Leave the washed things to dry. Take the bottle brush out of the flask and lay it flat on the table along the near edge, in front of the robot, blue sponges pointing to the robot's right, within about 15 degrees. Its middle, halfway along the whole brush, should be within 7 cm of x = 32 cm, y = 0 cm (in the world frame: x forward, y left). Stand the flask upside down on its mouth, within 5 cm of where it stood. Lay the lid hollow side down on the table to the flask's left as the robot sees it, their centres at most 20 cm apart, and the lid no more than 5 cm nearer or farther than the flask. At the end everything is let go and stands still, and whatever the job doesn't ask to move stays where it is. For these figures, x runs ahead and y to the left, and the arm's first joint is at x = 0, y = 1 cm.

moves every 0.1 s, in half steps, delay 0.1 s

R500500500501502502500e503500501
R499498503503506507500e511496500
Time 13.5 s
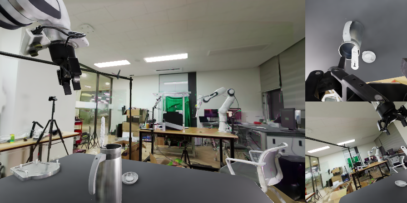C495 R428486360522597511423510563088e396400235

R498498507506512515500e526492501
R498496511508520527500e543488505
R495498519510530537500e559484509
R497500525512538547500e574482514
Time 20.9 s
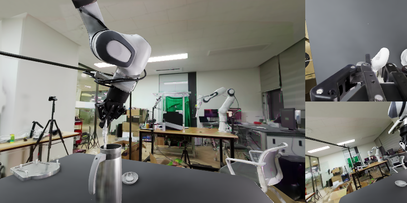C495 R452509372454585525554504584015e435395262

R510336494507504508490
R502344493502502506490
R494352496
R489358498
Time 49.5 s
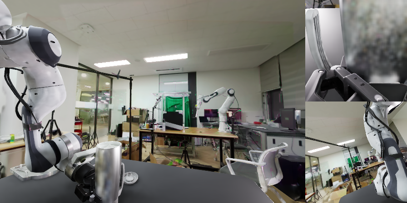C495 R464577367587527459457501410082e397453337

R498514484494512496490
R495510483494512496490
R495510483496512495490
R497510482496512495490
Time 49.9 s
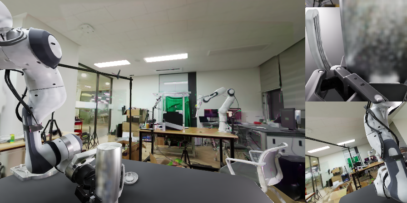C495 R464578366586526457455500410082e397455338

R499510486497510497490
R499510492497506497490
R501506497
hold
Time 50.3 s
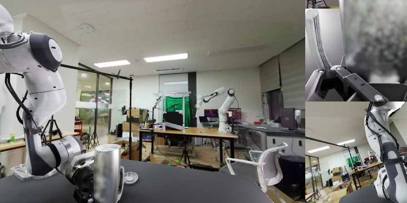C495 R464579365585524454452499412082e397457338

hold
hold
hold
R500502500503500501514
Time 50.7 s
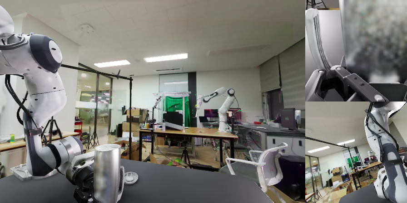C495 R464579365585523453452499412082e397458338

R500502500503500501506
R500502500503500501506
hold
hold
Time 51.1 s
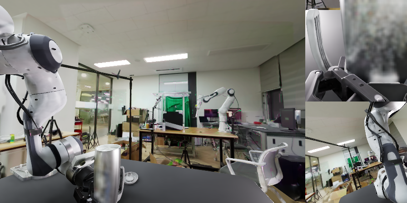C495 R464578365585523453452499412088e397458338

hold
hold
hold
hold
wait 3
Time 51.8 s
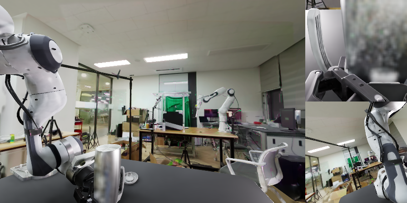C495 R464579365585524453452500412088e398458338

hold
hold
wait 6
R474494515500500500460
R447490529500500500460
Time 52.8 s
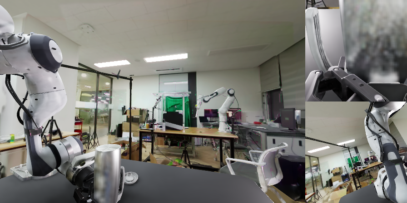C495 R463579365585525453452500412084e397458338

R447492529498500501460
R433486537497498499460
R424478542497500499460
R430444540500500506460
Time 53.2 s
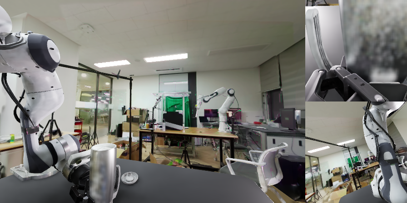C495 R454579370584529455452501412082e395455337

R441410536505502513490
R463366525511502522490
R477334513514504529490
R485320500516504535490
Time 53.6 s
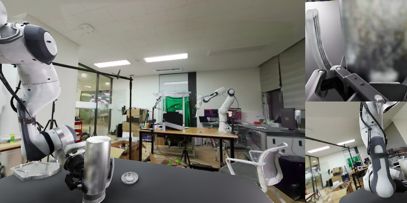C495 R448568376582538457452504412082e396445333

R487318490520502540490e549300389
R493328488520502541490
R497338488520500541490
R510356494520498541490
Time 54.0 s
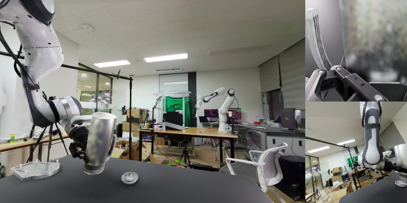C495 R446541378570560461448505415082e404419318

R523372504522498541490
R541392516523498543490
R553406526525498542490
R567428534524496540490
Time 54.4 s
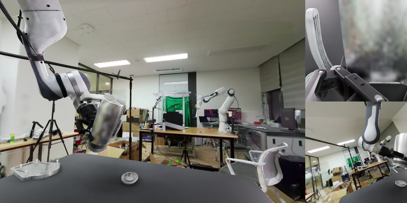C495 R451527380556577469446505416082e411406305

R574442540523496538490
R561460536516496530490
R564470542515496528490
R564478548515494528490
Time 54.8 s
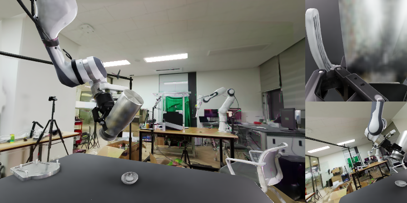C495 R462521386538590480443506418082e418401297

R563480553517494526490
R573484560518494529490
R578490568521494532490
R564494561516494524490
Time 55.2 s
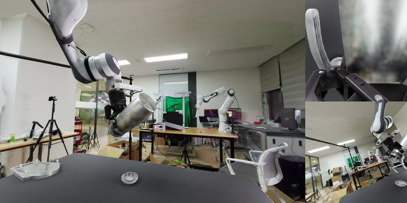C495 R472519391522597490441505420082e423401297

R564512565518494525490
R558530572521494531490
R551554577523492536490
R551570577526492539490
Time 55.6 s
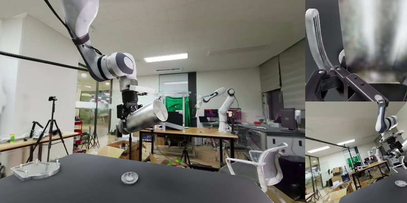C495 R478522395507600501439505421082e428403299

R539586573525492537490
R527596569525492535490
R515584561520492529490
R504584559521492526490
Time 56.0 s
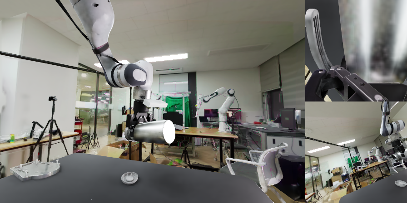C495 R483536400486598514437503423082e436410306

R497586557521492526490
R492590557523492525490
R493596552524492527490
R493598552524492527490
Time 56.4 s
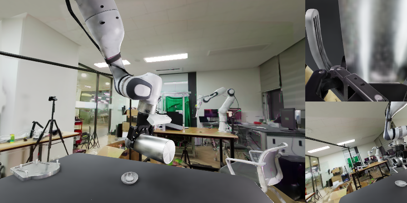C495 R481547403475594523436502423082e443416310

R493600552524492529490e569586546
R496574551519494521490e551570538
R494574552521494520490
R489576554522492524490
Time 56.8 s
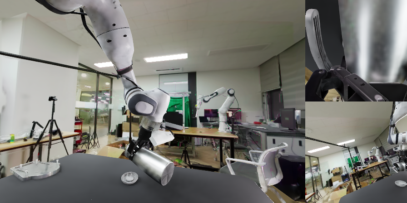C495 R480561405464588531435500424082e452425315

R487580554525492527490
R491568549521492522490
R493562543520492522490
R490552545519492521490
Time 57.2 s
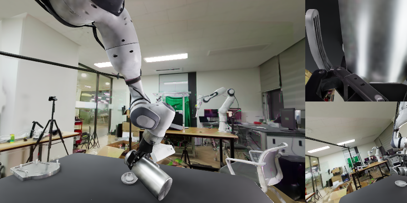C495 R480571407457583536435499424082e458432316

R488542546519492521490
R488538541518492519490
R489538537517492517490
R489538532517492515490
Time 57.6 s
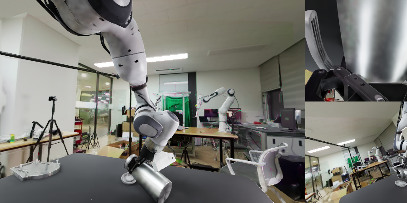C495 R479574409453578540434499425082e462437317

R486546529516490513490
R480554527516490513490
R478560526516488513490
R477566524517488515490
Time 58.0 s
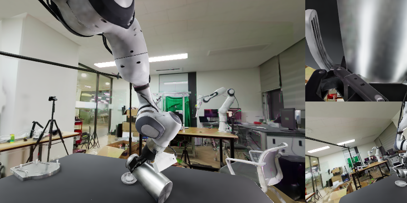C495 R480574411451576543433499426082e464439316

R478564521514488514490
R479560519513488512490
R481556516511490511490
R481554512510490509490
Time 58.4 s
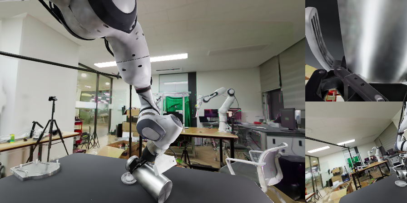C495 R479575412450575544433499426082e465441317

R481552512510490509490
R482552509510490509490
R482550509510490509490
R482550509510490509490
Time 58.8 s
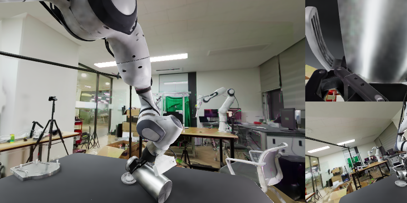C495 R479575412450574544433499426082e465441317

R482550509510490509490
R482548509510490509490
R487524505503490503490
R491498499499490496490
R496474495494490491490
R499448492488490485490
R497450493489490487490
R492456497492492490490
R486474497495492493490
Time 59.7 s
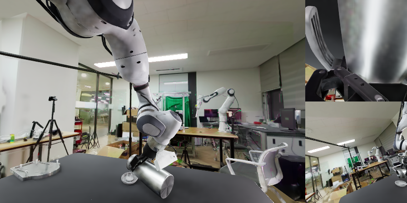C495 R481570412453578541434500425082e462438317

R486492492496492495490
R488502492497492497490
R491502493497492497490
R493500498497494499490
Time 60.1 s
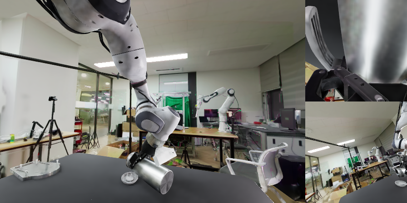C495 R480569411453579539435500424082e461435317

R494496502
R495494504
R497494503
R501496502
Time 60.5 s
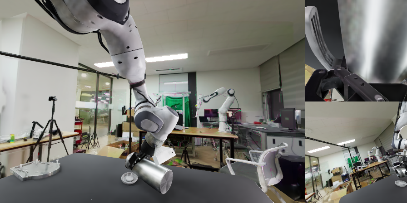C495 R479569411454580538436500423082e460435317

hold
hold
hold
hold
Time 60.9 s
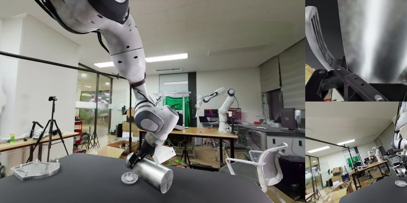C495 R479569411453580538436499423082e460435317

hold
hold
R501498504
R501500504
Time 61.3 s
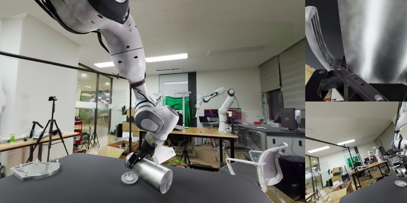C495 R479569411453580538437499423082e459435318

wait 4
R495500487493498488490
R488498475486496475490
R483494462480496465490
R475488454477496457490
R471482447475496454490
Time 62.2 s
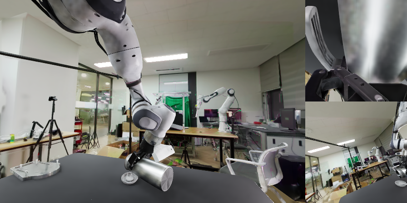C495 R478570408461587530439500421082e454432319

R472480440475496452490
R475480437475496452490
R479482435477496453490
R481482434479496452490
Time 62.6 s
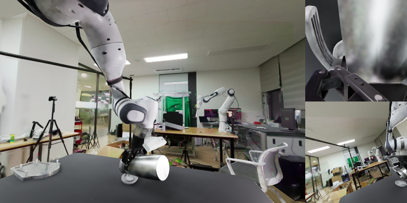C495 R474568401482597514442501418082e440425321

R482484436480496454490
R480484439480494454490
R479484442480494454490
R481486445483494455490
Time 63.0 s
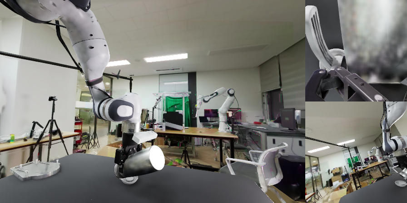C495 R471568394500600502445502417082e427422322

R480488448483494455490
R480490450485492456490
R481492452483492457490
R484496455483490457490
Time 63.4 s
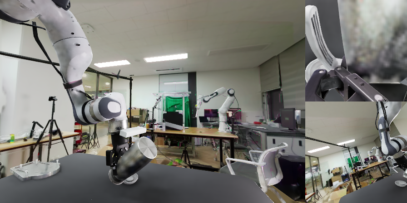C495 R468567386522597490448503415082e411422322

R485500456481490458490
R487506456479492457490
R490508457479492457490
R491510461479490457490
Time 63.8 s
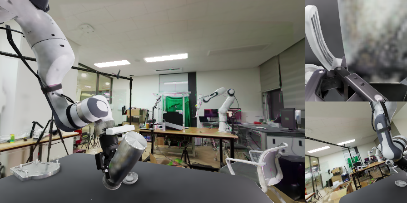C495 R464567378543588480452504413082e394426322

R494512464479490457490
R495516465477490457490
R498518468476490456490
R499520477479490457490
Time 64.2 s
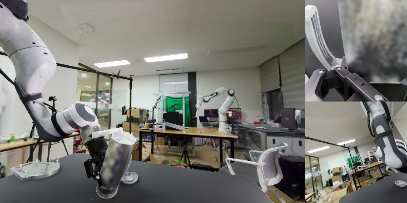C495 R461570371560575471455502411082e380434322

R504520488480490460490e431584504
R507518495484492465490e444576505
R510510503489494477490
R508510503491496482490
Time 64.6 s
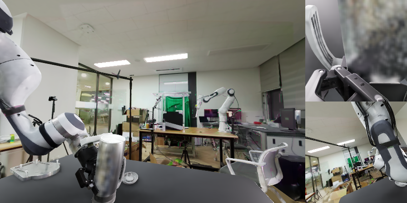C495 R460572368571563468458501409082e372443322

R504508500491496482490
R499510496489496483490
R494512496488494481490
R493514494488494481490
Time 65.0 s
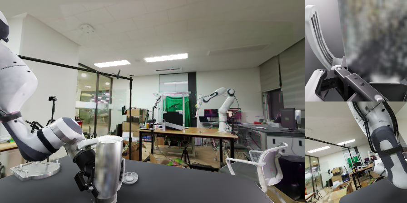C495 R460573367576556465458500409082e369448322

R495512498492494486490
R500508500494496490490
R503504503498496494490
R503502503
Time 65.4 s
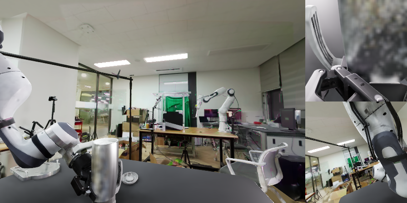C495 R460575366578552465460500409082e367451321

R501500504
R501500504
hold
hold
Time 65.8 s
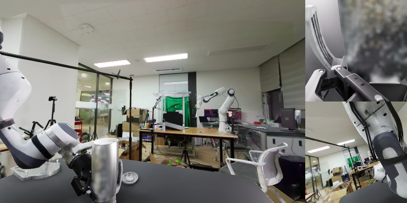C495 R460575367579551466460500408082e366452321

hold
hold
hold
hold
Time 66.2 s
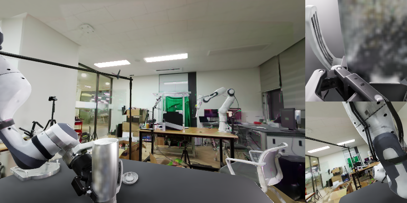C495 R460575367579551466461500408082e366452321

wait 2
R500508500
R500516500
R500522500
R500520500
R500522500
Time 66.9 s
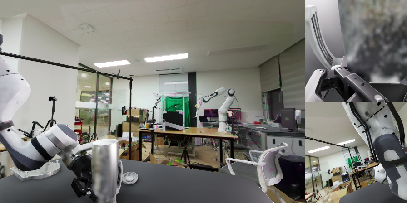C495 R460576367580550466461500408082e366454322

R501524502
R501526502
R500528500
R500524500
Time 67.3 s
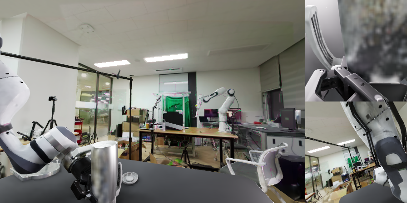C495 R460578367581549467462500408082e365456322

R500520500
R500516500501504504490
R500514500502504506490
R500512500500504506490
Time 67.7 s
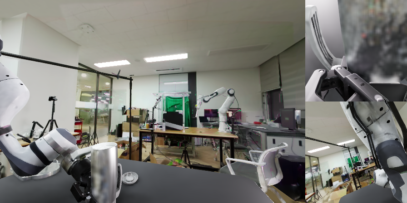C495 R460579367581549467462500408082e366457322

R500510500
R497506499
R496504500
R496500500
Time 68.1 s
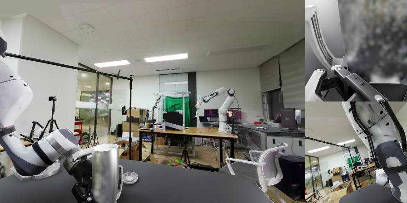C495 R460581367579550465460500408082e367457323

R496500500
R496500500
hold
hold
